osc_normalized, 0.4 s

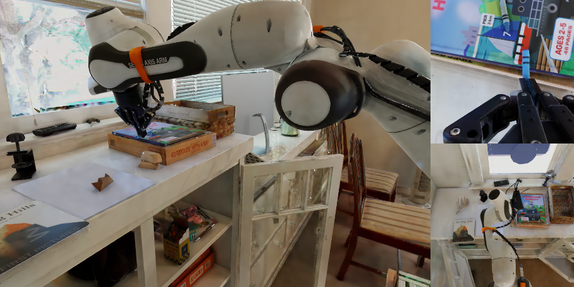R 789 11 94, 16 -41 -90, -98 -18 -9, 7. Camera 146 558 303, 54 -79 -29, -82 -57 0

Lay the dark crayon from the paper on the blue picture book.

[-0.042, -0.288, -0.004, 0.019, -0.057, -0.282, 1.00]
